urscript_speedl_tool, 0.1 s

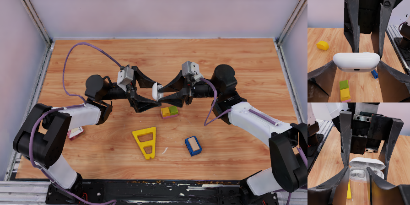R 8 685 428, -100 -2 -3, -3 -12 99, 32. L -6 708 446, 99 -14 -2, -2 -2 -100, 69. Camera 943, -2 86 50, 100 3 0

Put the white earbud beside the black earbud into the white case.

speedl(in_tool([0.007, 0.021, -0.066, -0.05, -0.24, 0.09]), a=5) # right
rq_move(169) # right
speedl(in_tool([0.000, 0.000, 0.000, 0.00, 0.00, 0.00]), a=5) # left
rq_move(178) # left
